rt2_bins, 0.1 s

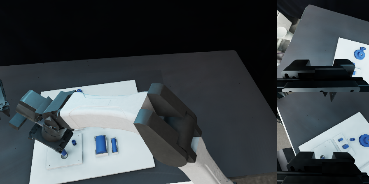R 240 184 62, 23 40 -89, 87 -49 0, 13. L 354 358 111, 42 13 -90, 30 -95 0, 24. Camera -115 0 707, 64 -10 -76, -15 -99 0

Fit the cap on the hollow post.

0 126 128 123 125 129 129 255 128 128 126 127 130 128 171
